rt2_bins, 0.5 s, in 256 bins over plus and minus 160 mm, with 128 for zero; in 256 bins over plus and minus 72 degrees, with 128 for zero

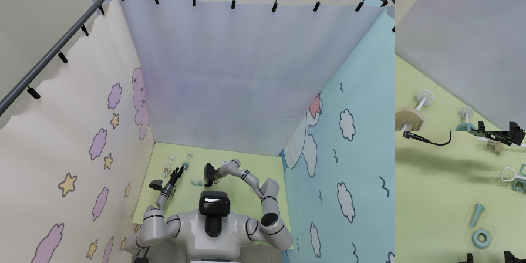R 330 20 59, 2 44 -90, 100 -5 0, 50. L 389 204 115, 92 -33 -21, -12 -75 65, 40. Camera -91 44 1321, 55 3 -84, 4 -100 -2

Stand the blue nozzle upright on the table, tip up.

0 126 139 125 133 127 131 51 128 128 128 128 128 128 91
